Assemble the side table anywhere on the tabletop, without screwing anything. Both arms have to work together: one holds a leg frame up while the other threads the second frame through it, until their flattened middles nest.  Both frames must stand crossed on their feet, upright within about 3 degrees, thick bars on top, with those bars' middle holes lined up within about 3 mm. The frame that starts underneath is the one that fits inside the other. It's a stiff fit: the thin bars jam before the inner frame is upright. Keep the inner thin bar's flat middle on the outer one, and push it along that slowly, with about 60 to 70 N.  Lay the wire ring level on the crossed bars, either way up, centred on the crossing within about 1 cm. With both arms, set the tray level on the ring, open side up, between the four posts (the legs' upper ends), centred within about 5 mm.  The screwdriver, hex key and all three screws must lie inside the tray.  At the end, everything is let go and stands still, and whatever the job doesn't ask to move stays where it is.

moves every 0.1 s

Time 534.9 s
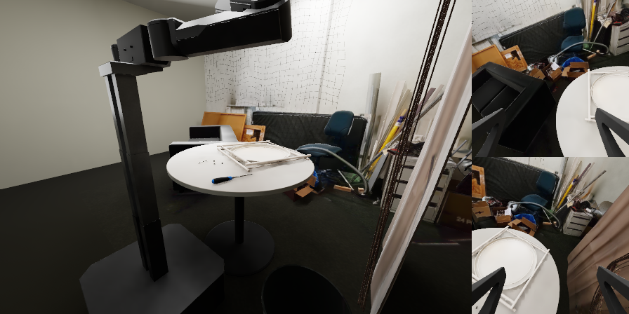C518 R523434478564536568577475441099e520447383 L410435581563535569563528428099e314447569

R499522503500500503462 L504522500497501500460
R500545504500501506462 L508543499494502500460
R497573506496500509475 L510570497489504503460
R496581504495500510495 L510576494489505503464
R496582504495500510500 L508579495488504504480
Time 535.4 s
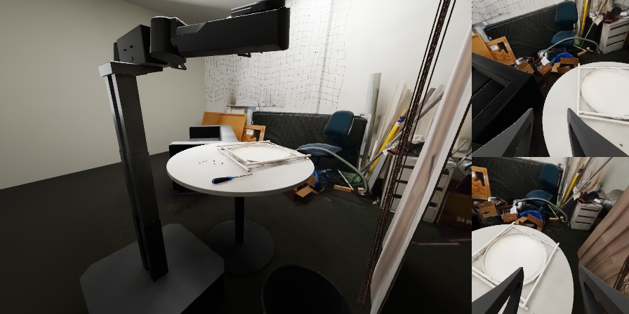C518 R523453482561539569578484440060e520450383 L415454582567540563561519423037e313450569

R495582504496500511500 L510579494487504503493
R495583503496501511500 L509578495488503503500
R493584503495500512500 L510579494487503503500
R491584504495500512500 L512578492487502503500
R493583502495502512500 L515577492488501503500
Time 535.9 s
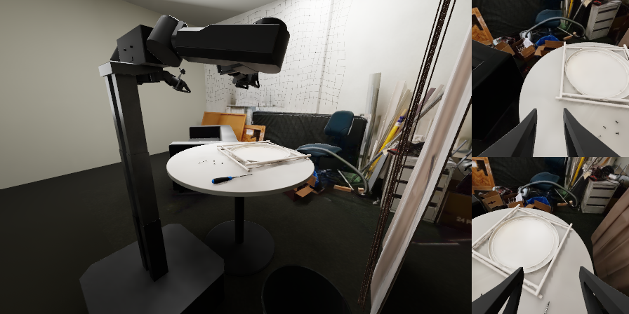C518 R522489485555547569579495439060e523461387 L421491580569552551557505418028e316459572

R493582494494505512500 L516574482490498505500
R491581486493507511500 L516571475491495507500
R482577477491508511500 L521569458489497507500
R474575473490510512500 L518566454490495507500
R463570472490509512500 L516565452491495508500
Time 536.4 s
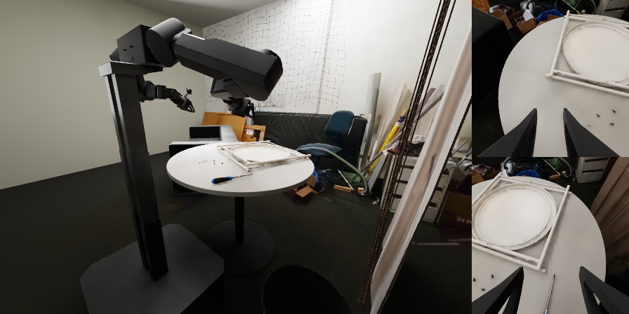C518 R515527477555563555569503428060e521482392 L428526566557565550566499425028e343487578

R457567471491508512500 L516565451491496508500
R455564471491507512500 L516564454492495508500e546568473
R456562469491508511500 L514564457492493508500
R459558473492507509500 L510574454489492511500
R458560473492507509500 L513566462494490508500
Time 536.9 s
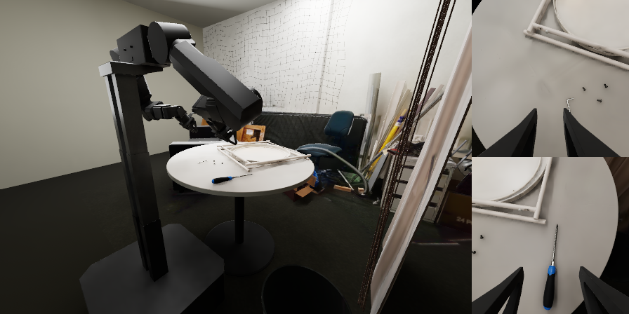C518 R496553465549577541560504420060e510504392 L434554544545577545573497431028e362517565

R460561473492507508500e452542482 L516563463493490508500e517553444
R459561473492508507500e448539480 L516563462493490508500
R463555473492508506500 L511556467494491508500
R469547478493506505500 L510547474495492507500
R487526487495504502500 L505526489497495504500e497518466
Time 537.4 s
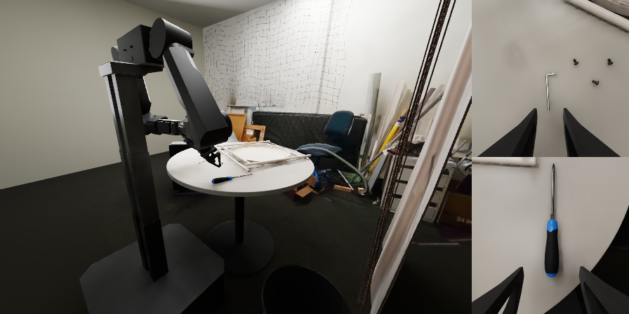C518 R476580455543586527551502414060e488521385 L442581526530586541581500442028e369537539

R496512492497502501500 L501511498499497502500e494509482
R502502497 L498503503
R502501498 L500501503
R501502497 L501500504
R501502497 L501500504
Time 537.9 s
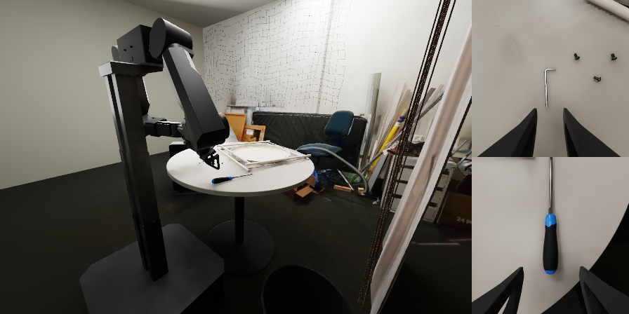C518 R476581454543586526550502413060e487522385 L441583525528587541582500443028e368539534

R501502497 L501500503
R501501497 L501500502
R500501498 L501499502
R500501498 L501499501
hold
hold
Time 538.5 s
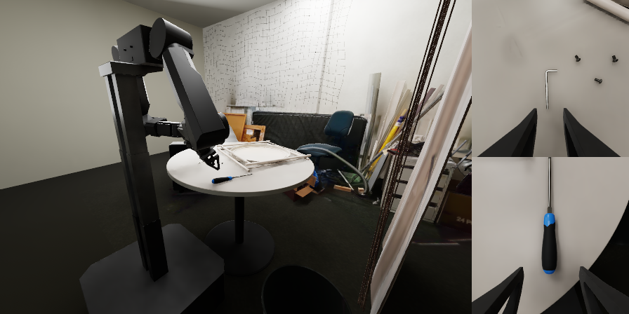C518 R476581454543586526549501413060e487522384 L441583526528587541583500444028e368539535

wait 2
R501514503 L501513505
R503529506 L502526509500498500500
R507540504 L497537510499495502500
R506543505 L497542504498496503500e489512467
R507535503 L500532506499497502500e495509475
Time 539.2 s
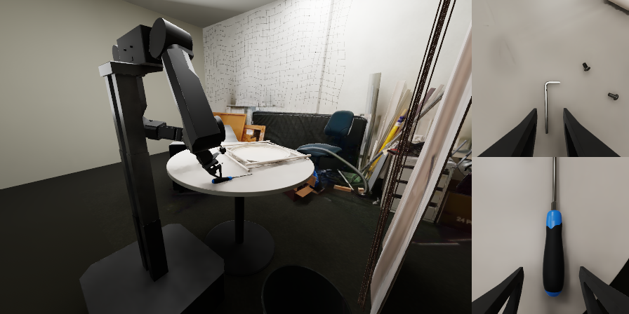C518 R478596456543586527550502414060e484525385 L444595531528586543584500445028e364542527

R507527501 L498527504499497502500
R504513503 L498515500
R502504504 L497507497
R500499506 L498503494
R499498507 L498503494
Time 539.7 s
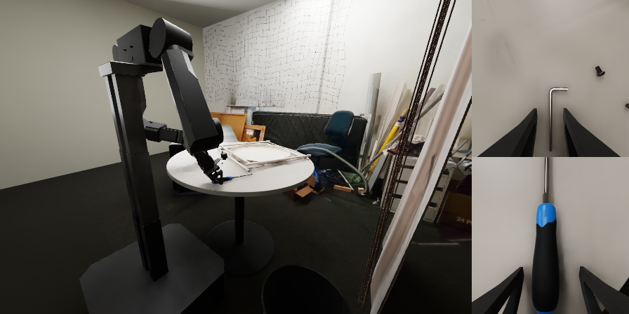C518 R479601455543587524550500413060e482526386 L444599533527586544585501447028e363544524

R500498507 L498503494
R499498507 L499502495
R500498506 L500501497
R500499505
R501499503
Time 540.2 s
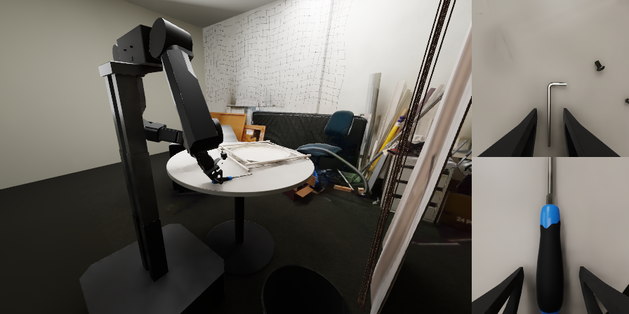C518 R479601456543587525550500413060e482526387 L444600532527586543585500447028e363544523

R501499502
hold
hold
R500500500500500500460 L500502500
R500500500500500500460 L500505500
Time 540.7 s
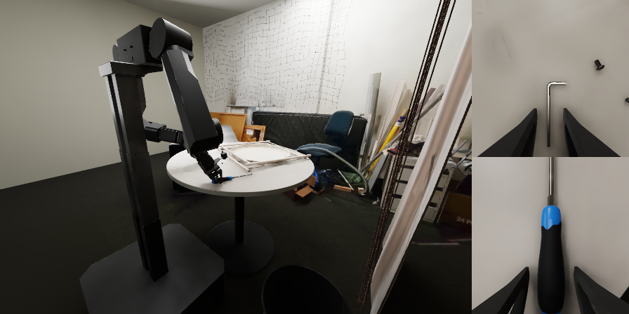C518 R479601456543587525550501413048e482526387 L444600532527586543584500446028e363544523

R500500500500500500460 L500507500
R500500500500500500471 L499507500
R500500500500500500472 L499507501
R500500500500500500472 L499507501
L500500500500500500500
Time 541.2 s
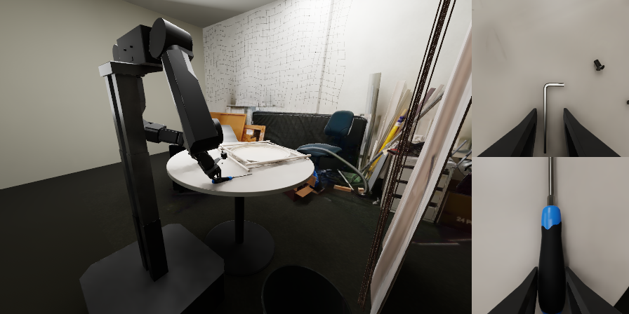C518 R479601456543587525550501413029e482526387 L445602532528586543584499446029e363544521

L500500500
hold
hold
L500500501500500500471
L500500501500500500471
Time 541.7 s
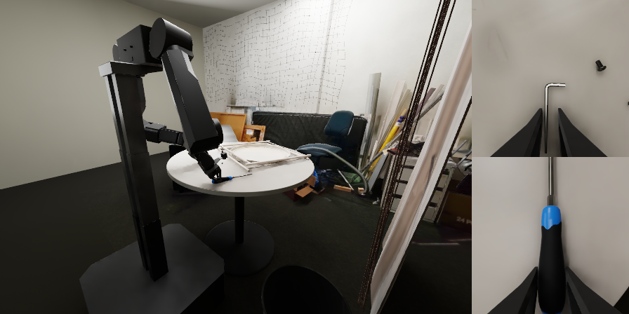C518 R479601456543587525550501413029e482526387 L445602532527586543585500447010e364544521

L501500500500501499483
hold
hold
hold
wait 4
R500486500 L500492500
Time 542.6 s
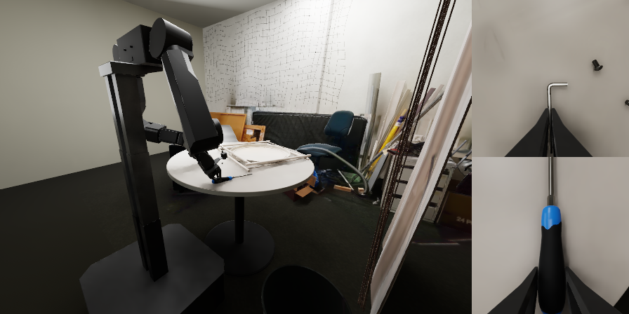C518 R479601456543587524549500413029e483526387 L445602531528586542584499446003e363544522

R500471500 L500484500
R504450512502497500490 L501471503
R512438520503495499490 L503461505502502498497
R525451541504492498490 L503455517503506497497
R532471556504489499490 L499455526503510497497
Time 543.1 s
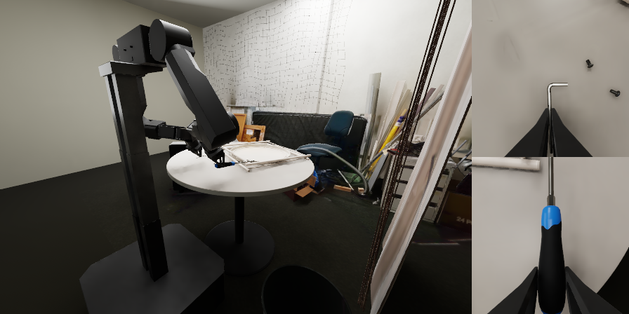C518 R484581466540587527553502415029e495522395 L442590532527588539583500444003e361541530

R538488561502489498490 L489464538504513497497
R542497554499491497490 L485471541503514497497e464474541
R541504550498491497490e525487539 L480477541502513499497
R540504552498491498490e520488537 L481478545502513498497
R540504554499492497490 L482478548503514498497
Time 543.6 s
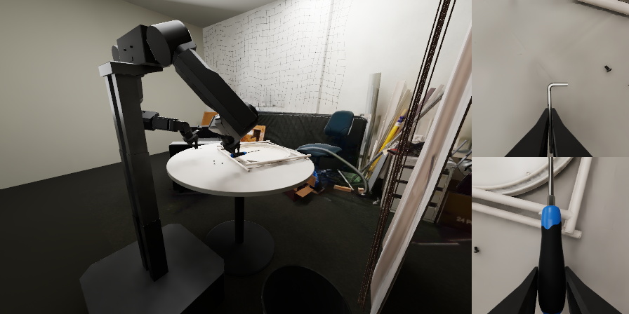C518 R502578496535587536568503426029e511514417 L433582548537588529565498424003e345528548

R542503556499492497490 L481477551504513498497
R543504554498493498490 L481478549504513499497
R543505553498493498490 L481479548504513499497
R544505553498493498490 L481479549503513499497
R545505552498493497490 L479481552504512500497
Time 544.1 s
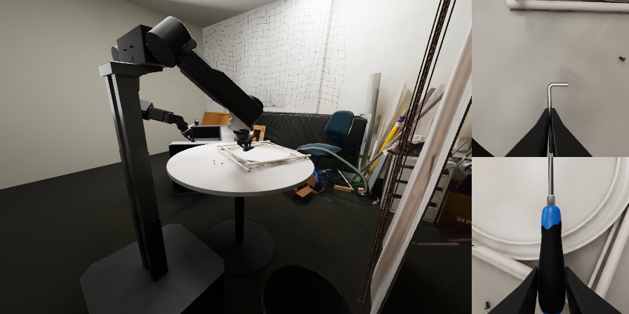C518 R520578526529586542579504439029e516508438 L424574566546587517541496409003e330508561

R545514550498494497490 L476485554505510501497
R544523547497495498490 L476486552504510501497
R535543529496499498490 L480488545503508501497
R528556512497502498490 L483489541504506501497
R518554496495503499490 L489492530503504501497
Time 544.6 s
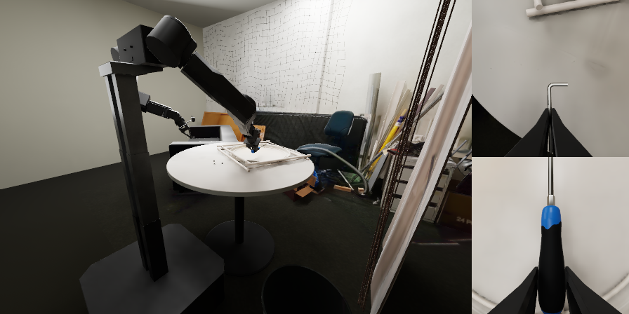C518 R532588548525584548585504448029e512506460 L415570581548587510524498403003e323493567

R514545487494504498490 L491493525502503501497
R509527486496502499490 L496494517
R503514490497501500490 L497495515503499500497
R501507492498500500514 L499497509
R498506494499500500514 L499497507
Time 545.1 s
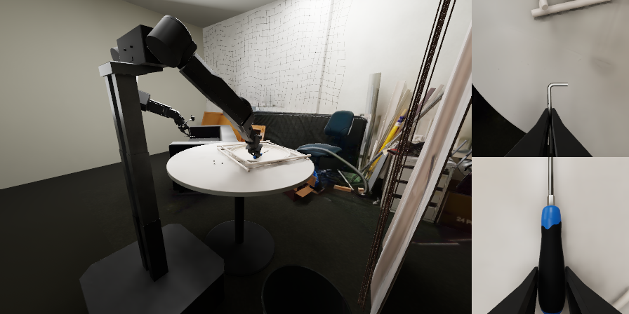C518 R536598546527586543583501445034e507509466 L414569585548587509521498402003e323491568

R498506494499500500513 L499497507
R499506494 L499497507
R499506494 L499497506
R499505495 L499498505
R499504496 L500499502
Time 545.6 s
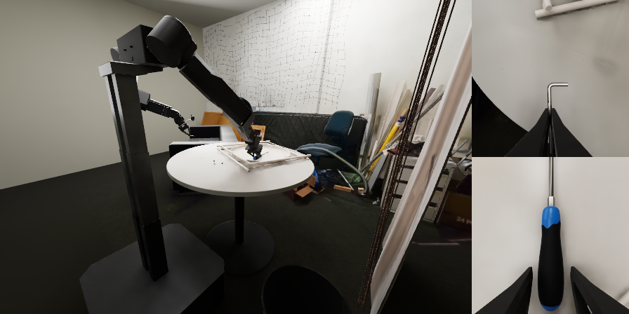C518 R535598545527586543583501445041e507509466 L413569587548587510522499402003e323490568

R499503497
hold
hold
hold
R500486499
R499472499
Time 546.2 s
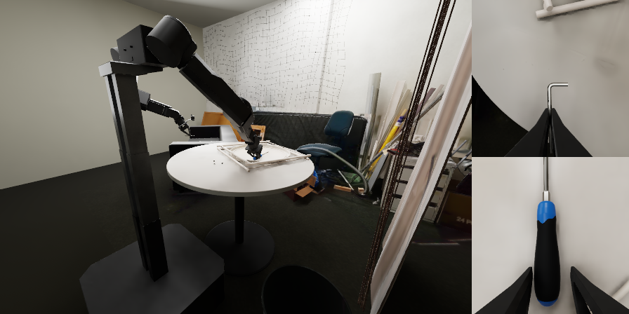C518 R535597543528587541582500443041e508508465 L413569587548587511522500402003e323490568

R489452500500496500500
R481441501499495501500
R458447508498489502500
R441461511495485502500
R427481506492484503491
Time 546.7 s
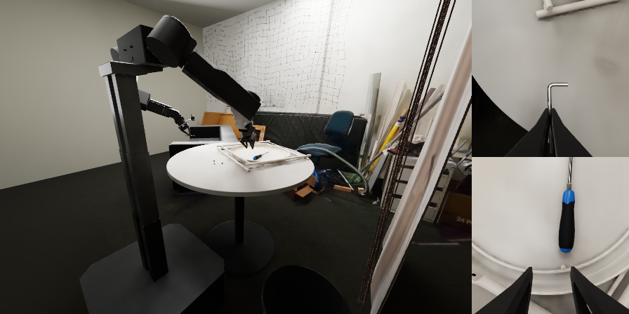C518 R520581539520593532587498451040e515503457 L413569587548587511522500402003e323490568

R425489503491484504491
R426494504491484505494
R427496507492485504500
R433505507493486503500
R435514505493486503500
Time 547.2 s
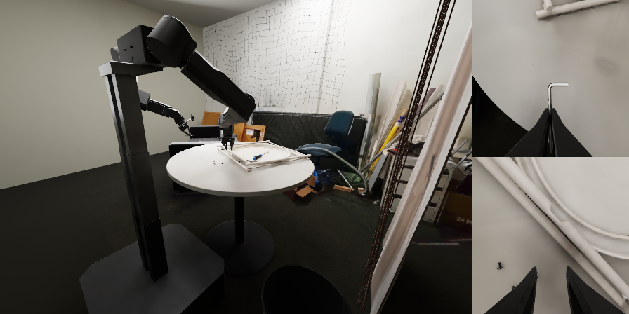C518 R486583538507598517596498473032e510505466 L413569587548587511522500402003e323490568

R441525501492488503500
R444534497491490503500
R459533495492493502500
R472525498495495501500
R491511502
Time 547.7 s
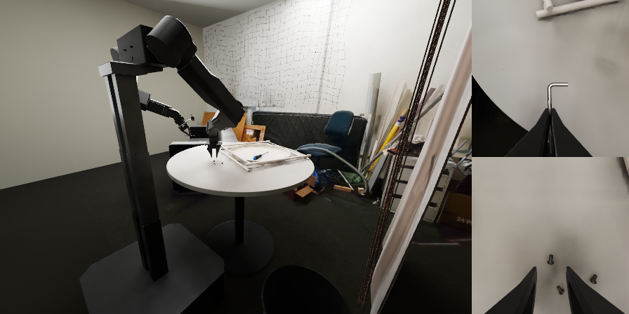C518 R463596536499600507599502487032e498512475 L413569587548587511522500402003e323490568

R500503503
R502499503
R502499503
R501499503
R502499503
R501498502
R500498502
R500498503
R499498502
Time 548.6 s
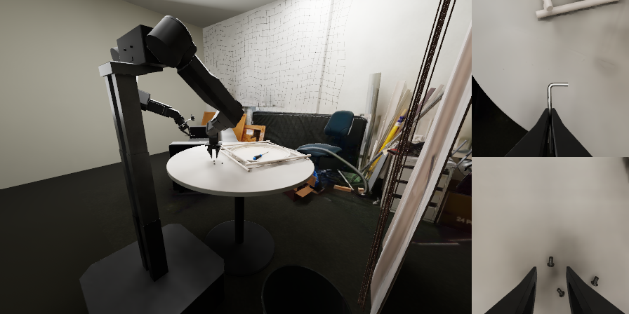C518 R464597536500600506599501487032e497512476 L413569587548587511522500402003e323490568

R499499502
hold
hold
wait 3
R500503499
R500506498
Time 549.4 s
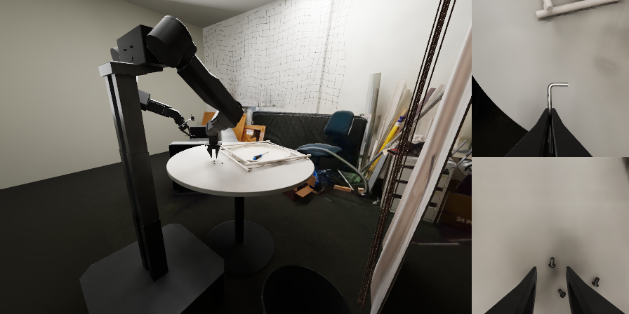C518 R463597537500600507599501487032e497512476 L413569587548587511522500402003e323490568

R501506498
R500508497
R498510496
R498509495
R498509495
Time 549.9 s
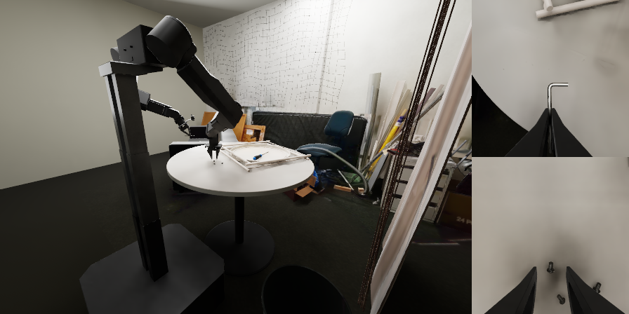C518 R464599537500600507599501487032e496513476 L413569587548587511522500402003e323490568

R499510497
R499511497
R498511496
R498510496
R499510496
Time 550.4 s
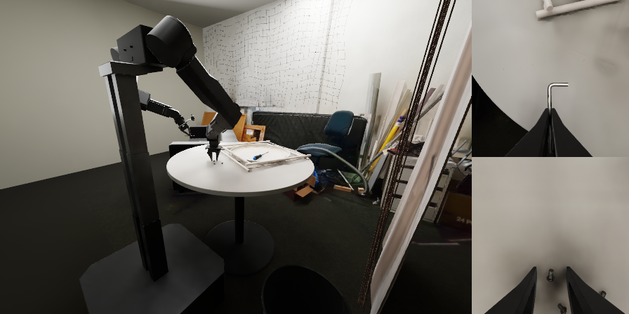C518 R464602537500600507599501487032e495514476 L413569587548587511522500402003e323490568

R499510496
R499510496
R500500500500500500500
hold
hold
hold
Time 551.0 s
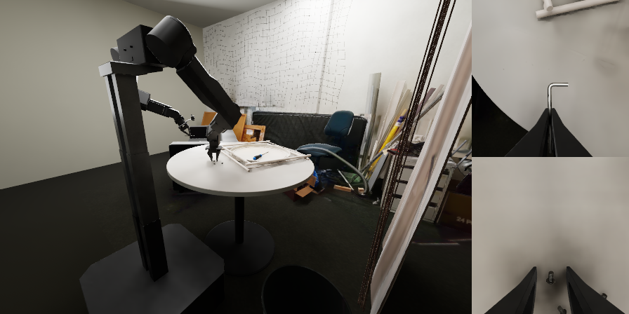C518 R464602537500600507599501488032e495514476 L413569587548587511522500402003e323490568

R499500500500500500468
R499501499500500500468
R499500500500500500481
R499500500500500500493
R499501499500499500493
R499501499500499500493
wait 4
R505487502501501500493
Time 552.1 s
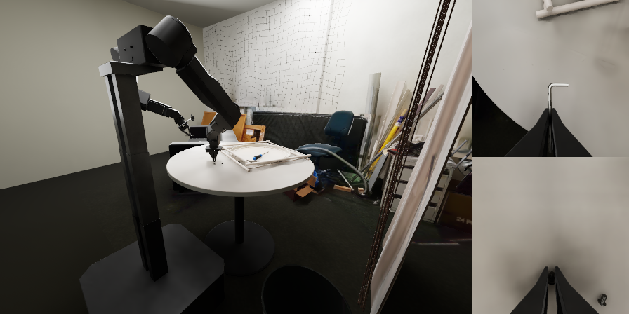C518 R464602537500600507599500487007e495514476 L413569587548587511522500402003e323490568

R509472504502502500493
R520452511506503499493
R538438518509505497493
R557448527514508496493
R564463532517510496493
